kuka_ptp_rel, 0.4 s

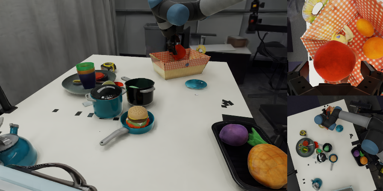R joints -228 -39 62 -122 -124 140, 548 -612 135, -33 -47 -82, 8 85 -52, 85. Camera 507 404 403, 19 -85 -49, -98 -21 -1

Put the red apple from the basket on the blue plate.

PTP_REL {A1 -0.87, A2 1.39, A3 0.29, A4 -2.26, A5 0.14, A6 -1.04}
GRIP(84.6)
